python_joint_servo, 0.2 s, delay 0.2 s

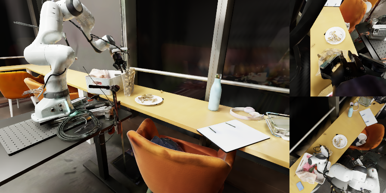R joints 43 25 -27 -108 -26 112 -45, 568 58 223, -6 -62 -78, -98 20 -8, 28. Camera -306 -961 466, 70 62 -34, 66 -75 -1
arm.servo_j([0.757, 0.428, -0.465, -1.884, -0.460, 1.963, -0.779])
arm.gripper.move(0.028)

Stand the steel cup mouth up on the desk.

arm.servo_j([0.757, 0.423, -0.463, -1.888, -0.455, 1.960, -0.785])
arm.gripper.move(0.040)
